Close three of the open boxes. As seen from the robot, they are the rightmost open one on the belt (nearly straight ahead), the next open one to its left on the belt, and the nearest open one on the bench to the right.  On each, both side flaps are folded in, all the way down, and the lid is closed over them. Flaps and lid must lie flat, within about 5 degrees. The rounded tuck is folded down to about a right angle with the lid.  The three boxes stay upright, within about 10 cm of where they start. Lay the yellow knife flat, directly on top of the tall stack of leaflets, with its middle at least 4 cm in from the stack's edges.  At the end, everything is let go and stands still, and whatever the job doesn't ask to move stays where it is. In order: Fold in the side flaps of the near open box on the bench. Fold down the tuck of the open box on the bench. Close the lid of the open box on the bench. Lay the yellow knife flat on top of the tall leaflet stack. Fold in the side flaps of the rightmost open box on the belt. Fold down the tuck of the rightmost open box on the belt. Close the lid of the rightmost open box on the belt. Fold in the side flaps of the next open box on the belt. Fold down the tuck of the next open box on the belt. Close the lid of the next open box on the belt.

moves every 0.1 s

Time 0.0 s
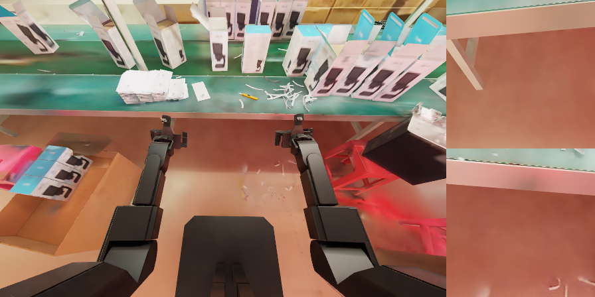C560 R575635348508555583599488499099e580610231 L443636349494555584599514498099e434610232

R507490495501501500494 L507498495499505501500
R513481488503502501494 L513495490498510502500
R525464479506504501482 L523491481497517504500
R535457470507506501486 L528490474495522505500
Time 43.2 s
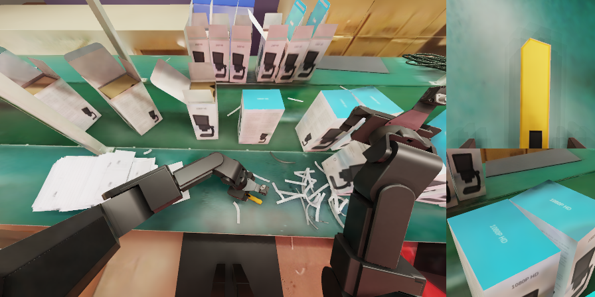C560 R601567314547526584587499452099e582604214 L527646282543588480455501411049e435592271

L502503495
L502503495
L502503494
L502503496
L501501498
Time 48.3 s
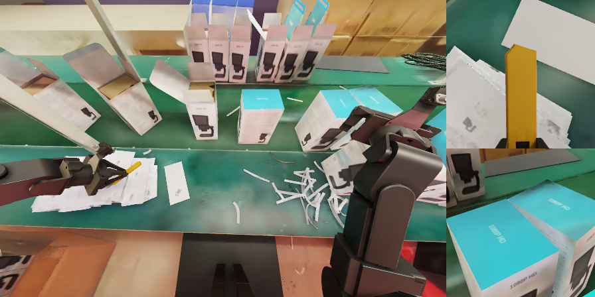C560 R601567314547526584587499452099e582604214 L416609292538585537572499430015e368514231

L420500496495479505490
L418502495495479506490e515452541
L418511492495480504490e507484517
L419514493496486504490
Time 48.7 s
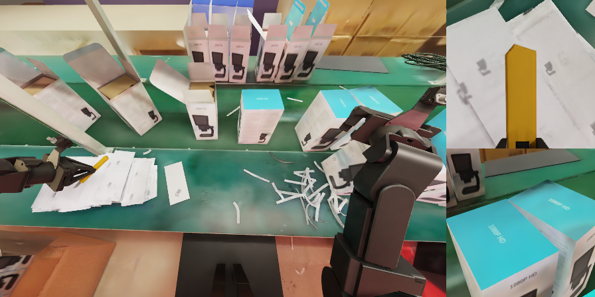C560 R601567314547526584587499452099e582604214 L393607294527587542585498448015e372495245

L418524495498490504490
L418534494499494504490
L446537494500494502490
L469530499503491501490
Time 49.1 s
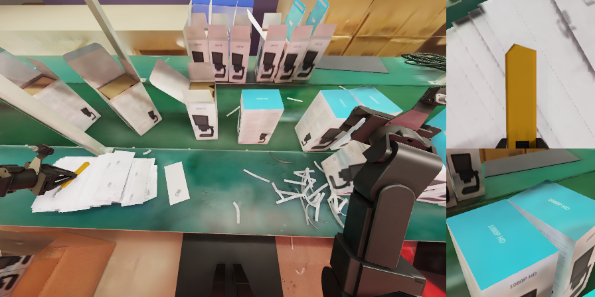C560 R601567314547526584588499452099e582604214 L367620292522589541589499454015e367513231

L492518500501497500490
L495509505502498500490
L492507500
L494508497
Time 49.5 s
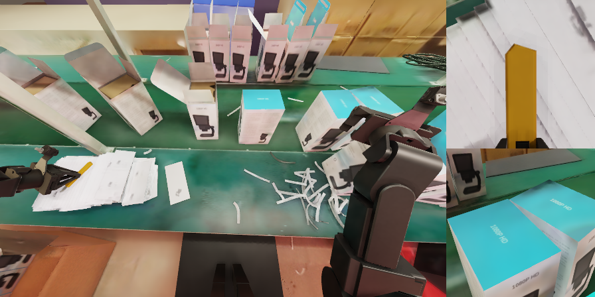C560 R601567314547526584587499452099e582604214 L367622295521588543589500454015e367521226

L496509494499498500521
L496507494499498500521
L496507493498499500518
L497507493
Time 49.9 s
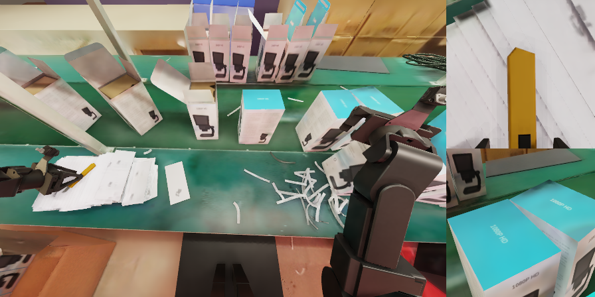C560 R601567314547526584587499452099e582604214 L367622295522588543589500455034e367522226

L496506494
L498506494
L499504495
L499503496
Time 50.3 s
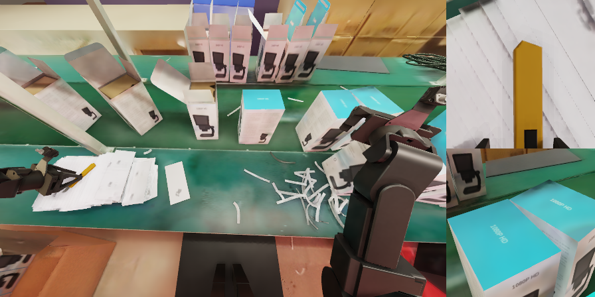C560 R601567314547526584587499452099e582604214 L366623294521588543590500456034e367523226

L500502497
L500501498
hold
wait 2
L502487500
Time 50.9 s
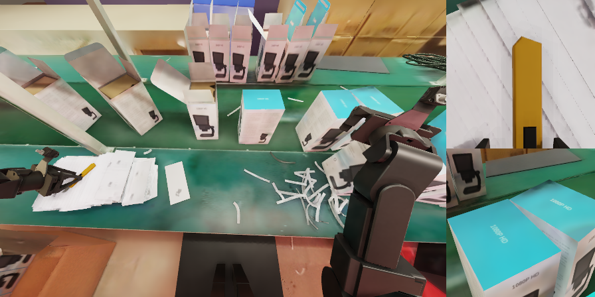C560 R601567314547526584587499452099e582604214 L365623294521588543590500457034e368519228

L504474500
L511454501499503501500
L513459507499505502500
L519459496493508504500
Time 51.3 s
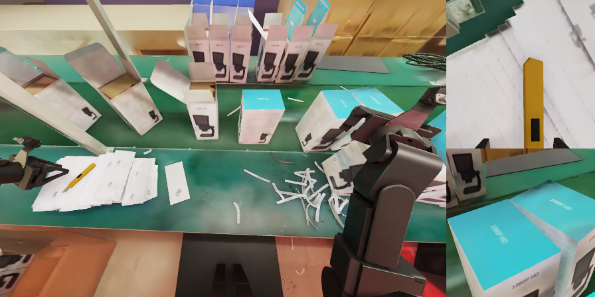C560 R601567314547526584587499451099e582604214 L366609296519588544590502457034e372496247

L542465500503497496500e518455520
L557464507507497498500
L575468518511496494494
L580477513509496493494
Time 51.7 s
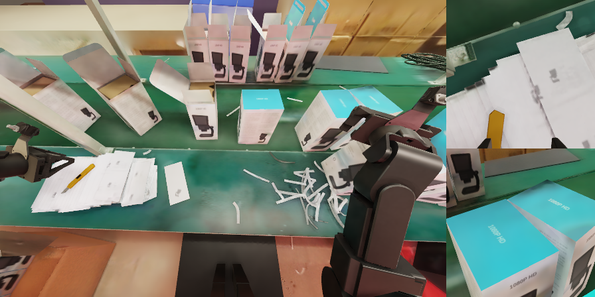C560 R601567314547526584587499452099e582604214 L382597299514582556594507466030e377484250

L580479513509496493492
L581476518512496493500e490512480
L583474520513497492494e482531472
L584475517513497490500
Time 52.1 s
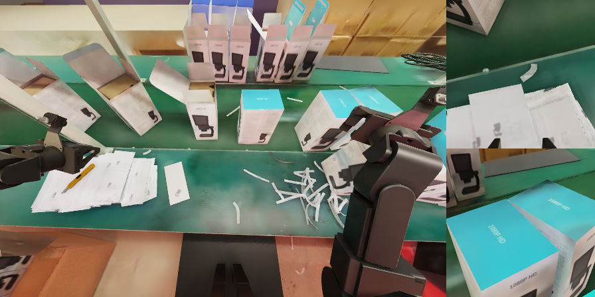C560 R601567314547526584587499452099e582604214 L402591305509574566597510476022e374489244

L582472518513497491495
L579474516513496491500
L577470522516489488494e517661483
L588465525517494488500e537627536
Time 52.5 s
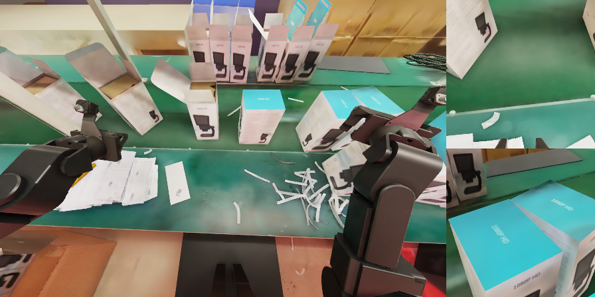C560 R601567314547526584587499452099e582604214 L427584312503563578599510488015e370542226

L583468518514499492495
L572477514511498493500
L571480516511497494500
L568482517510496495500
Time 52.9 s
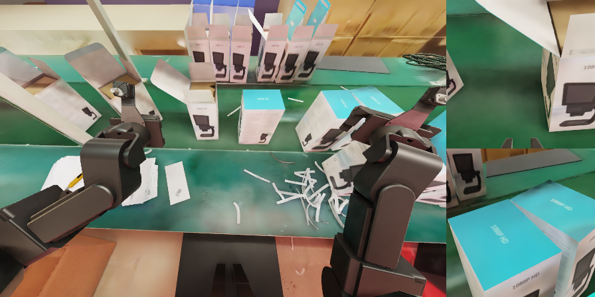C560 R601567314547526584587499452099e582604214 L458571319500543590600505497010e396577251

L565485520509495495500
L562484521510494497500e589549525
L550488517507496498491e577538510
L535493513504496495491
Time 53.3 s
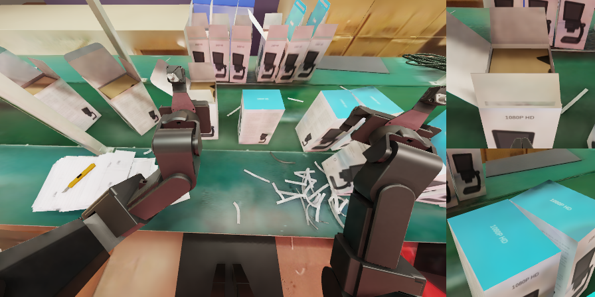C560 R601567314547526584587499451099e582604214 L483563325497531595600500503000e427594261

L509500507502496499500
L500503504e509505495
L496501501e503503495
L496502500
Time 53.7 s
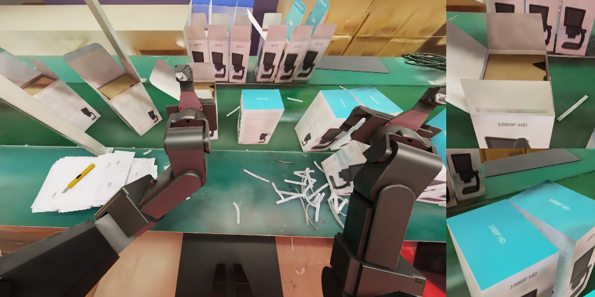C560 R601567314547526584587499452099e582604214 L484564326495529595600500505000e432596261

L497500500
L497500500
L497500500
hold
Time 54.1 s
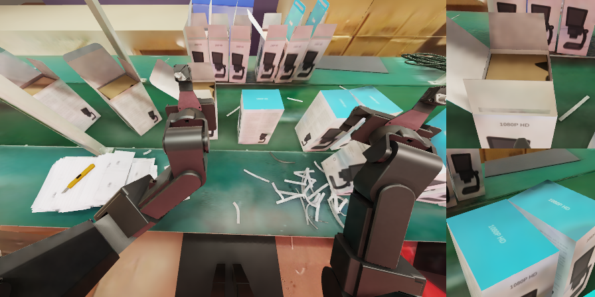C560 R601567314547526584587499452099e582604214 L483564326494530595600500506000e432596261

hold
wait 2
L500505508496500500500
L499510516493501500500
L498515530491501500500e503496509
